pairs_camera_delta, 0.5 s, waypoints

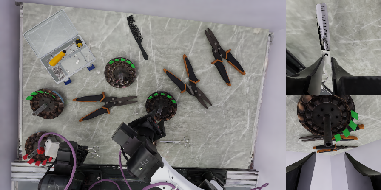R 52 88 669, 16 -33 93, -54 -82 -20, 50. L -255 234 751, -19 -19 96, 46 -89 -8, 14. Camera 804, 8 11 -99

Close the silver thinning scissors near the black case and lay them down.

R: position x=+0 y=+0 z=+1 rotation rx=+0.0 ry=+0.0 rz=+0.2 grip=+1 | L: position x=-19 y=+6 z=+39 rotation rx=+0.5 ry=+0.6 rz=-21.0 grip=-14
